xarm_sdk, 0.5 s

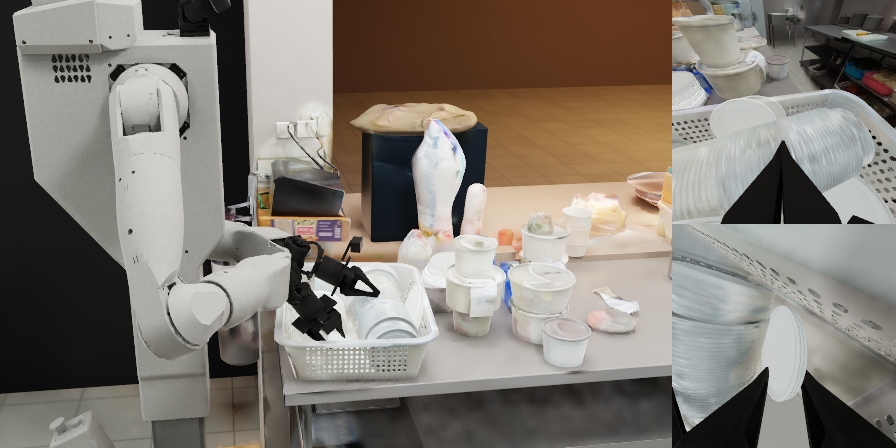R 373 -149 69, 56 5 -83, -78 -32 -54, 37. L 476 -76 147, 87 -29 -41, -31 -95 2, 0. Camera 152 -1744 936, 13 93 -34, 99 -14 0
right.set_servo_cartesian([373.4, -149.3, 69.0, -147.0, -8.0, -73.0])
right.set_gripper_position(347)
left.set_servo_cartesian([476.2, -75.7, 146.7, 177.7, -66.1, -16.0])
left.set_gripper_position(0)

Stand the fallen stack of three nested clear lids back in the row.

right.set_servo_cartesian([373.8, -150.5, 66.9, -147.1, -7.9, -73.2])
right.set_gripper_position(312)
left.set_servo_cartesian([472.3, -72.5, 133.3, 178.9, -64.3, -17.0])
